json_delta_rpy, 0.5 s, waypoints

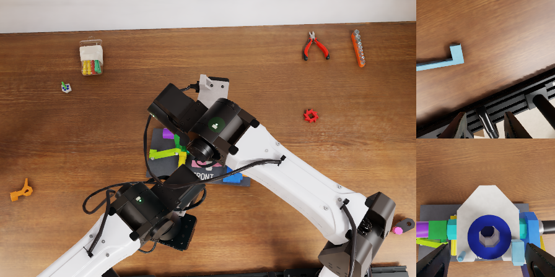R 323 13 243, 52 -9 -85, -14 -99 1, 61. L 116 90 142, -8 -17 -98, -35 -92 18, 30. Camera 33 35 906, 36 -2 -93, -4 -100 1

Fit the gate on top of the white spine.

{"right": {"position": {"x": 0.0, "y": 0.0, "z": 0.1}, "rotation": {"roll": 0.0, "pitch": 0.1, "yaw": 0.1}}, "left": {"position": {"x": 25.2, "y": 11.0, "z": -55.2}, "rotation": {"roll": 10.7, "pitch": -4.0, "yaw": 5.1}}}
